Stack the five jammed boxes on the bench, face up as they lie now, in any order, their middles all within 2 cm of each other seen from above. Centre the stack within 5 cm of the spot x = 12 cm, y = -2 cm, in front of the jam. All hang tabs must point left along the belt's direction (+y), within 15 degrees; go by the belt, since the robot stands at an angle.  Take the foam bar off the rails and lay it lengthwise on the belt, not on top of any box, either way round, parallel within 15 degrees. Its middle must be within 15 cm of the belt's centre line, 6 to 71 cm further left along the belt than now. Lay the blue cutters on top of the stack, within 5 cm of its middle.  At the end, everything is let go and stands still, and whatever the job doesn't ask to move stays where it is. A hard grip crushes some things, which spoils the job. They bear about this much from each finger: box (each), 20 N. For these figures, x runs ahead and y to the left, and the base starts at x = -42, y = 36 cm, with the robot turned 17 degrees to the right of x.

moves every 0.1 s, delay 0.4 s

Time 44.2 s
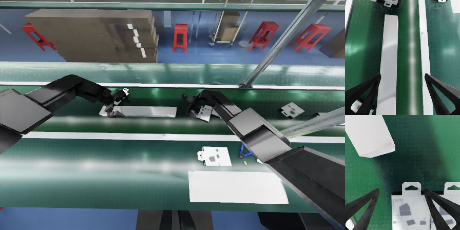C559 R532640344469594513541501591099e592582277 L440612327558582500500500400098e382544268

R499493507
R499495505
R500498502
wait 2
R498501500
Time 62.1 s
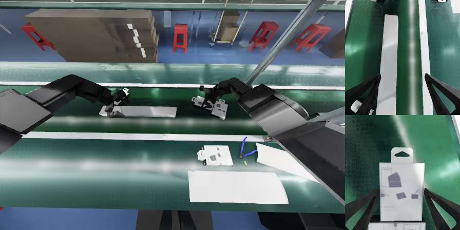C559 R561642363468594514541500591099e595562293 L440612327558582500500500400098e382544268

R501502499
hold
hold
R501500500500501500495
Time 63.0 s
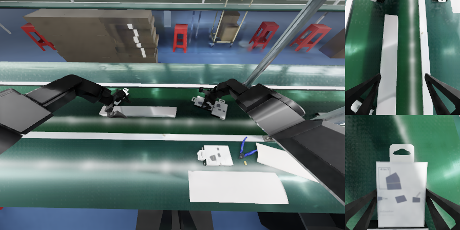C559 R561644363469594514541500591096e593562295 L440612327558582500500500400098e382544268

R501501499500500500508
hold
hold
hold
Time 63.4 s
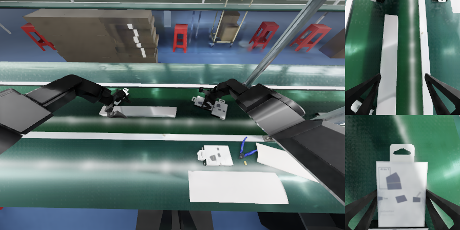C559 R561644363469594514541500591094e593562295 L440612327558582500500500400098e382544268

hold
R500494501
R501489502
R500476505
R504467505
R504461499
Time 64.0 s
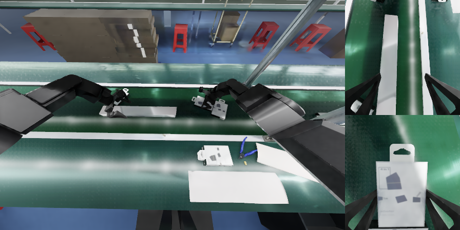C559 R561644363469594514541500591094e593562294 L440612327558582500500500400098e382544268

R501461489502498502500
R498470466502494502500
R498476450502493501500
R497486434502491500500
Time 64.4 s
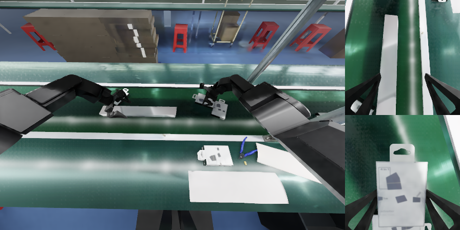C559 R561635364470595513542500591094e597562292 L440612327558582500500500400098e382544268

R495492427502489500500
R494494425502488501500
R496495424502489501500
R497495424502490501500
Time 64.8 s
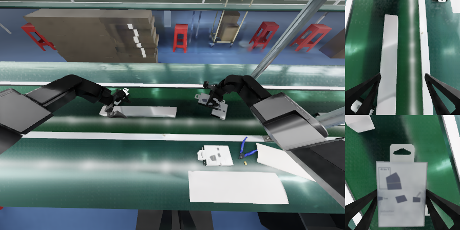C559 R562624350469594511537501593094e608568278 L440612327558582500500500400098e382544268

R496495422501489501500
R495494422501489501500
R495494423502490501500
R497495425502490500500
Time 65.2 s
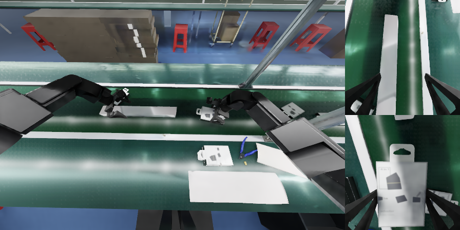C559 R561624321468594508524500597094e620572257 L440612327558582500500500400098e382544268

R497495426500490500500
R497496443500492500500
R498497456500494501500
R499503477501497501500
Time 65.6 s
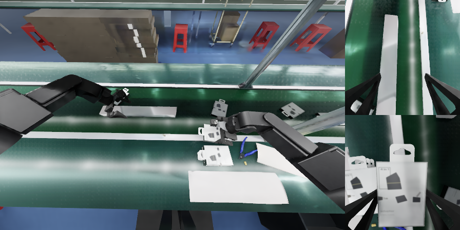C559 R560624292466594504512500599094e629570238 L440612327558582500500500400098e382544268

R502510488
R501511497
R501511498
R501509498
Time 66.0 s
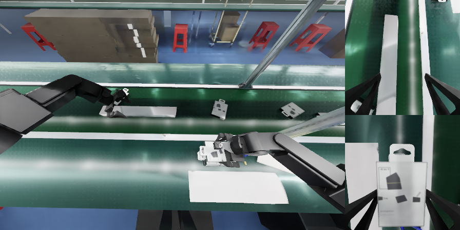C559 R558624272466594501502500600094e633566225 L440612327558582500500500400098e382544268

R501506497
R501504497
R501504498
R501503498
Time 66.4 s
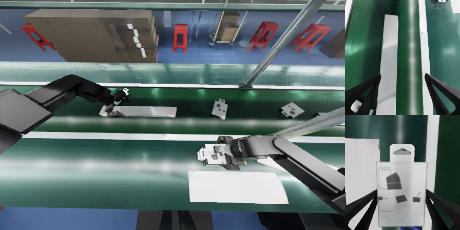C559 R559627270466594502501498600094e633566223 L440612327558582500500500400098e382544268

R501504498
R501503499
hold
hold
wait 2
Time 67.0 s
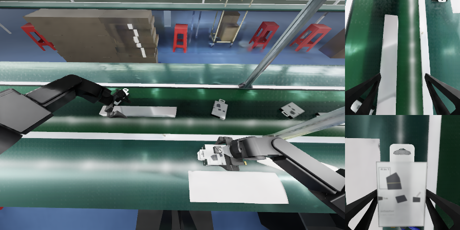C559 R559628270466594501501499600094e633567223 L440612327558582500500500400098e382544268

hold
R501501500
R501502500
R501503499
R501502499500499499514
R501501499500499499506
hold
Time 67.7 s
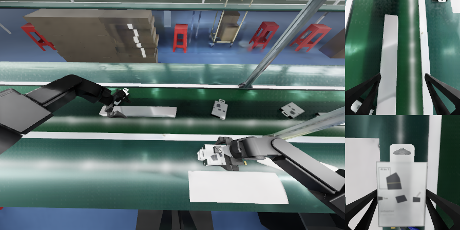C559 R559628270466594501502499600094e633567223 L440612327558582500500500400098e382544268

hold
hold
hold
R500498503
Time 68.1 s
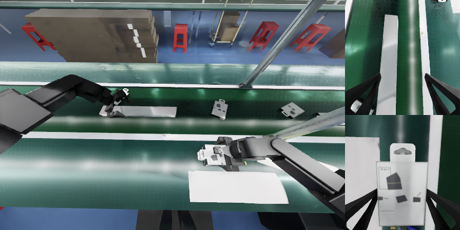C559 R559629270466594501501499600099e633567222 L440612327558582500500500400098e382544268

R500496505
R500490507
R500485510
R501480512
R501477510502500501500
R505478518503507500500
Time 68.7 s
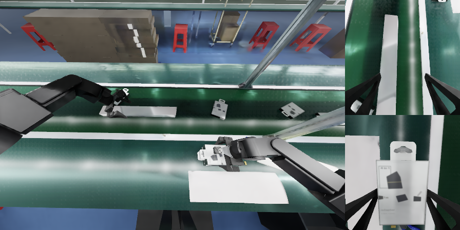C559 R560629269467594500501500600099e633567223 L440612327558582500500500400098e382544268

R508480526503513500500
R514485543503525500500
R521489558503535499500
R524493567502542500500
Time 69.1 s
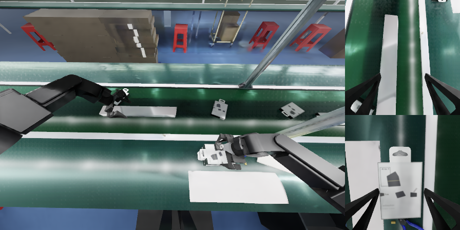C559 R560624272466594500505502600099e633566224 L440612327558582500500500400098e382544268

R522495571502545502500
R522495572502546502500
R524494573503546501500
R523493573503545501500e470527539
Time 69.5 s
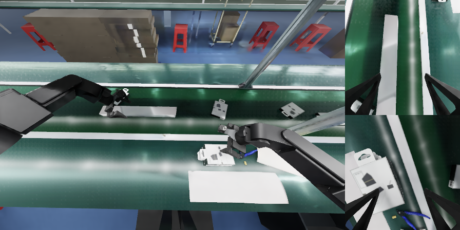C559 R567621288471595514544500590099e632567224 L440612327558582500500500400098e382544268

R522493572502545501500e469520550
R524494571501543499500
R517498569501543502500
R513505557501535502500
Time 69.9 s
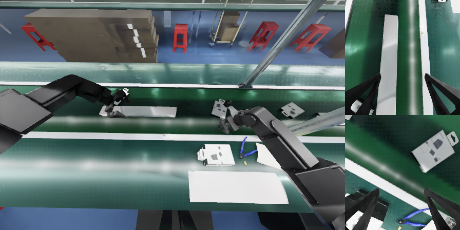C559 R577621314486594530591500542099e621581231 L440612327558582500500500400099e382544268

R513508547500528502500e475496548
R511520528499518500500e486495529
R506527517499508499500
R499535505
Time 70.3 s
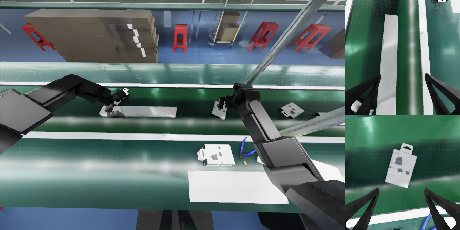C559 R587620340508594534598499480099e607588249 L440612327558582500500500400099e382544268

R497536501
R500526499
R500520497
R500510497
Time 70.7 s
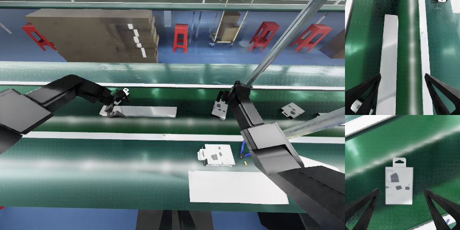C559 R591628350515593533591500459099e600588260 L440612327558582500500500400099e382544268

R500505498
hold
hold
hold
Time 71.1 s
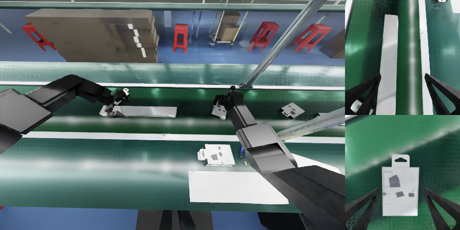C559 R590637351515594532591499459099e597590261 L440612327558582500500500400099e382544268

hold
hold
hold
hold
R498500497
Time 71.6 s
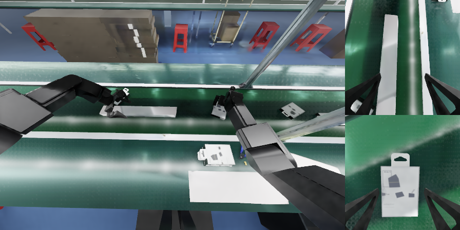C559 R590637351515594531591499458099e597590260 L440612327558582500500500400099e382544268

R496500496
R494501496
R493501498
R494499500
R496499501
R498501502
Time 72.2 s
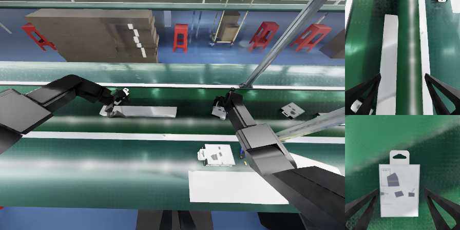C559 R590639349514594530591500458099e596590260 L440612327558582500500500400099e382544268

R498504501
R499505501
R500508499
R501508499
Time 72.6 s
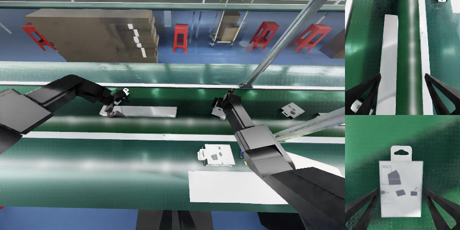C559 R589640349514594531591500458099e595591259 L440612327558582500500500400099e382544268

R500508499
R500507499
R500504499
hold
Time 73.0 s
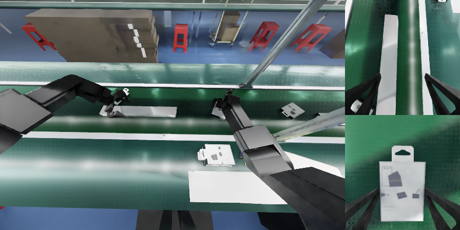C559 R588642349515594532591500458099e595591259 L440612327558582500500500400099e382544268

hold
hold
R500499500500501500495
R501499500500501500495
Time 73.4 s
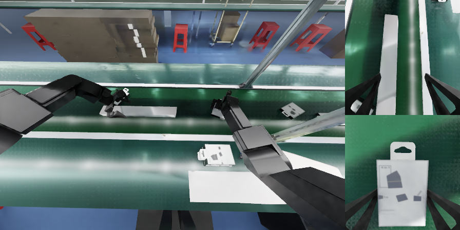C559 R588645349515594531591500458099e594592259 L440612327558582500500500400099e382544268

R500499501500500500495
R499499501500500500495
R500500500500500500495
hold
R500500500500500500508
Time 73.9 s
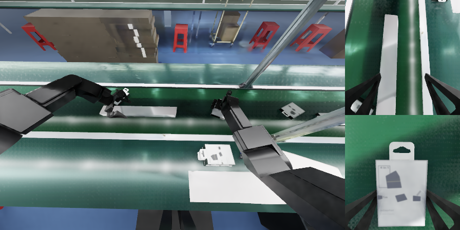C559 R588645349515594531591500458094e594592259 L440612327558582500500500400099e382544268

hold
hold
hold
hold
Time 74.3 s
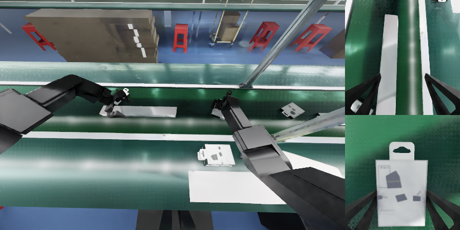C559 R588645349515594531591500458094e594592259 L440612327558582500500500400099e382544268

R501494502
R501489503
R502476505
R504463507
R502451505504494499500
R503444500506489498500
R496445480506476498500
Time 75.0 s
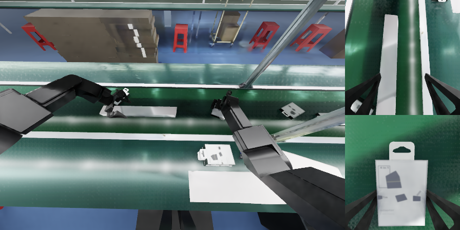C559 R588644348513595529591500458094e595592259 L440612327558582500500500400099e382544268

R486452459505466498500
R481467437503458497500
R476472432504452498500e561462451
R476479430504451498500e560451458
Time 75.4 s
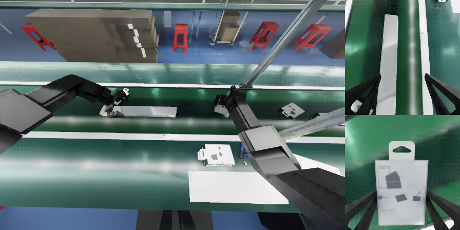C559 R587630346508595530594502467094e601589256 L440612327558582500500500400099e382544268

R480486428503450496500
R475492427502451499500
R474495424501451499500
R476495424500451498500
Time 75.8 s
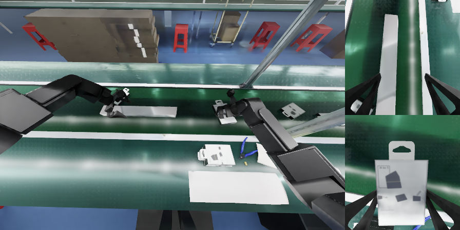C559 R578621323489594532597503526094e620580239 L440612327558582500500500400099e382544268

R476495426500452498500
R479495438500460499500
R482495447500466500500
R489496467501479500500
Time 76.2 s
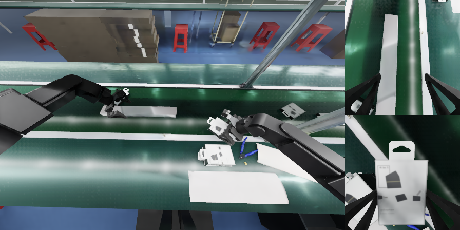C559 R569620295471593520557500582094e635563229 L440612327558582500500500400099e382544268

R494496482501489499500
R498503492502494499500
R498509494501496500500
R499510495
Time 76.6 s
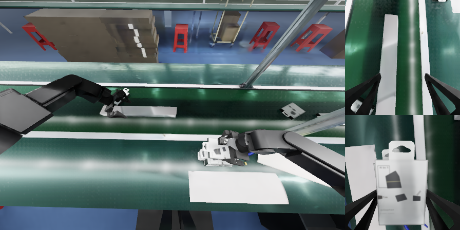C559 R561620273465594503509500600094e639556229 L440612327558582500500500400099e382544268

R500511495
R499507496
R500503496
R500501496
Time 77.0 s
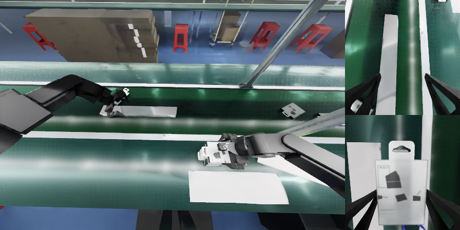C559 R560621271465594503502498600094e639556230 L440612327558582500500500400099e382544268

R500501496
R500501496
R500501497
R500500497
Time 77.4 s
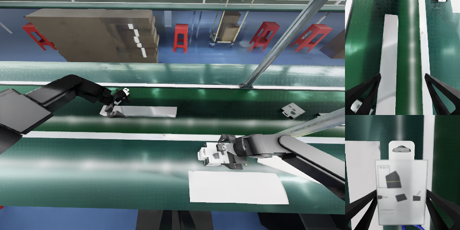C559 R560623271465594502503499600094e638558229 L440612327558582500500500400099e382544268

hold
hold
hold
hold
hold
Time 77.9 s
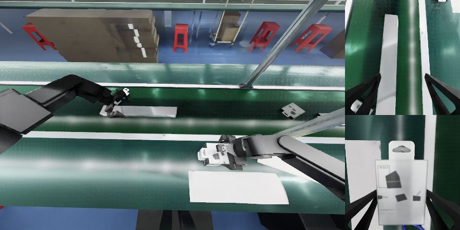C559 R560624270466594502502499600094e638558229 L440612327558582500500500400099e382544268

R500500500500500500506
R500502500
R500502500
R500503499
R500502500500501500514
R500502500500501500506
R500501500500501500505
hold
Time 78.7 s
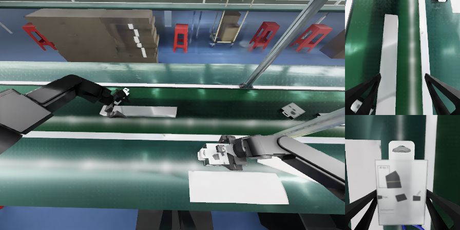C559 R560624270466594502501499600094e638558229 L440612327558582500500500400099e382544268

hold
hold
R500498503
R500496505
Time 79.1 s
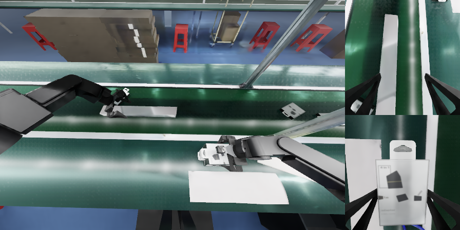C559 R560625270466594502501499600099e638558229 L440612327558582500500500400099e382544268

R501490507
R501485510
R502479512
R502475513503499500500
R513476512503493499495
R523479513504489500495
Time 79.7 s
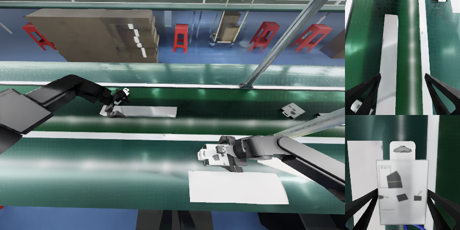C559 R560624269465594500503501600099e638557229 L440612327558582500500500400099e382544268

R545485516504483499492
R563493517503477497492
R577499523503476496492
R577501524503475497492
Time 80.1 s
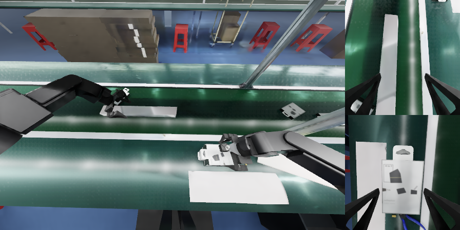C559 R562618269464593496495502600096e640553231 L440612327558582500500500400099e382544268

R564509520502479499492
R556516510500477500492e508458524
R545525501498485497495
R530535500498493496500
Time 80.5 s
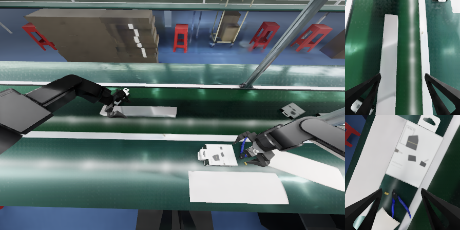C559 R585618272468594486458500591084e644543232 L440612327558582500500500400099e382544268

R512536503
R502534505
R501524507
R503516503
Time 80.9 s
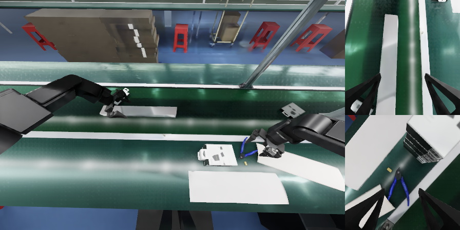C559 R604626276474594479435499576074e646534237 L440612327558582500500500400099e382544268

R504507503
R503503502
R502501502
R501501502
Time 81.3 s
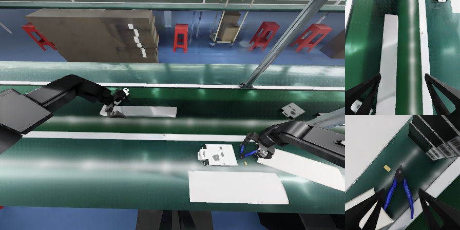C559 R605638276474594478434499575074e644541240 L440612327558582500500500400099e382544268

R501501502
hold
R500499502
hold
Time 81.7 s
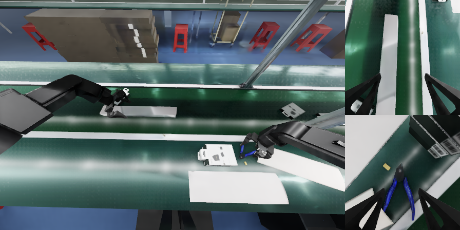C559 R606639276474594478435500576074e643542240 L440612327558582500500500400099e382544268

hold
R501502501
R502504500501501500500
R503505499500502500500
R504505498499503501500
R502507496
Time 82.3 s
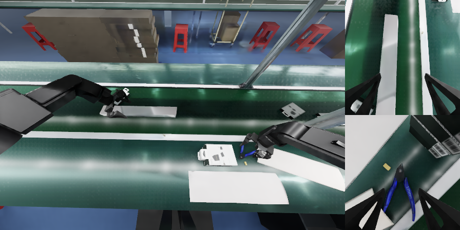C559 R606639276475594478434500576074e643542240 L440612327558582500500500400099e382544268

R500507495
R498507496
R499506497
R499504496
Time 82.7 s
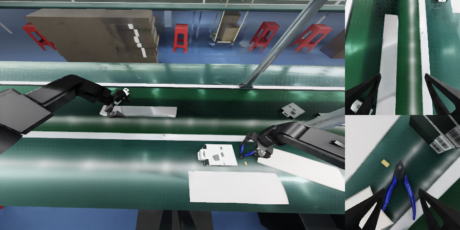C559 R608641277475595480435499576074e643543241 L440612327558582500500500400099e382544268

R500503495
R499502495
R499502495
R499502495
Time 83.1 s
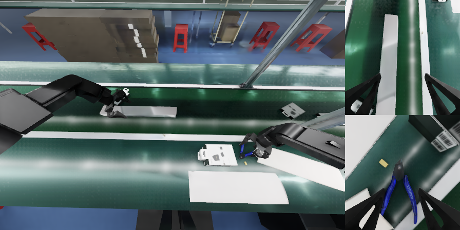C559 R607643278474594480436499577074e642544241 L440612327558582500500500400099e382544268

R499502495
R500501497
hold
hold
hold
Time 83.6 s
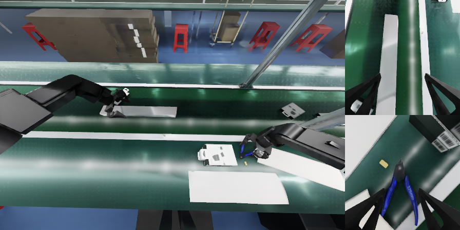C559 R607643277474594480436499577074e642544241 L440612327558582500500500400099e382544268

hold
R500499500500500500495
R500499500500500499495
R500499500500500500492
R499499501501500500492
R499499500501500500492
R499499500500500500492
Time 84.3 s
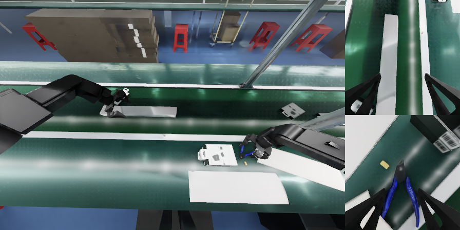C559 R607644276474594479436499577070e642544241 L440612327558582500500500400099e382544268

R500500498500500500492
R500499499500500500492
R500499499500500500492
R500499499500500500492
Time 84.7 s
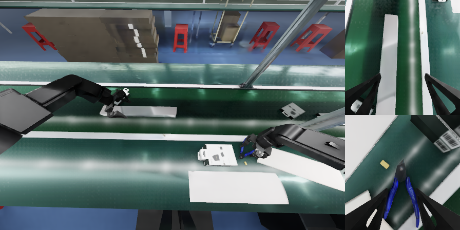C559 R607644276474594480436499577059e642544241 L440612327558582500500500400099e382544268

R500499499500500500492
R500499499500500500492
R500500499500500500492
R500500499499500500492
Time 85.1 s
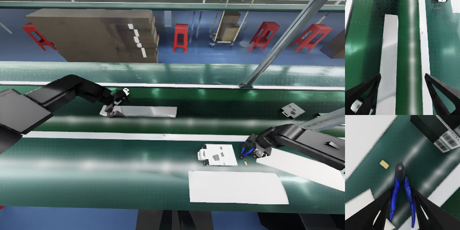C559 R607644277474594480436499577047e642544241 L440612327558582500500500400099e382544268

R500500499499500500492
R500499500500500500495
R499499501501500500495
R498499499500500500506
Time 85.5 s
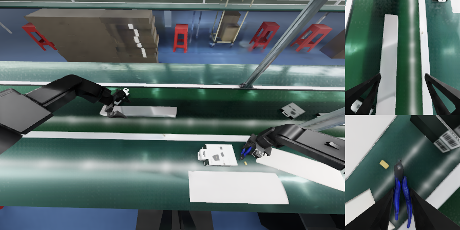C559 R607644277474594480436499577037e642544240 L440612327558582500500500400099e382544268

R495499496
R490498492
R485498488
R482497486
